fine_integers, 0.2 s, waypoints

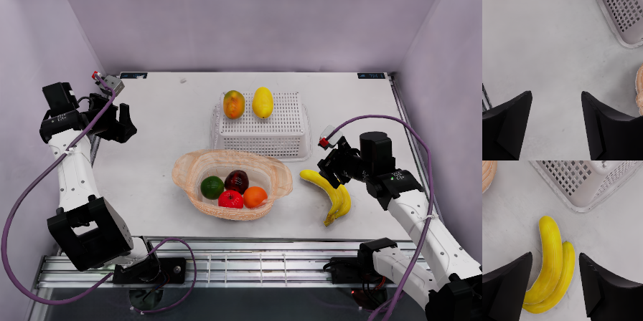R 255 -198 156, 63 51 -59, 73 -64 22, 53. L 340 369 239, 73 -34 -59, -42 -91 1, 59. Camera -204 30 933, 52 2 -85, 0 -100 -2
25539,-19783,15620,-23444,-12194,-13218,5303,34049,36872,23940,25769,-5602,13058,5905

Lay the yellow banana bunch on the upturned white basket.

25323,-20144,13663,-23064,-12756,-13116,5264,34033,36879,23914,25769,-5602,13058,5902
